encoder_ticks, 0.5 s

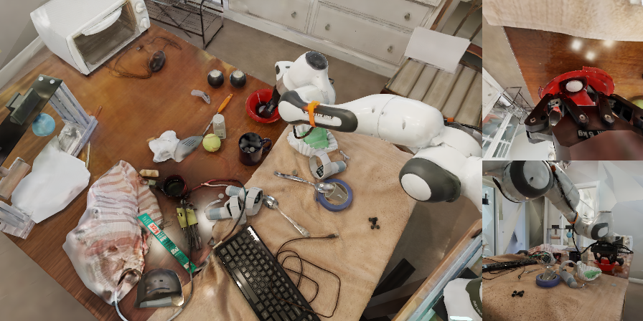R joints -5 70 3 -52 9 143 -30, 874 -17 24, 37 13 -92, -33 95 0, 57. Camera 359 546 1046, 35 -30 -89, -65 -76 0
1996,2841,2087,1454,2152,3676,1712,57

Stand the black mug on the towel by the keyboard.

2013,2704,2071,1356,2139,3622,1759,58
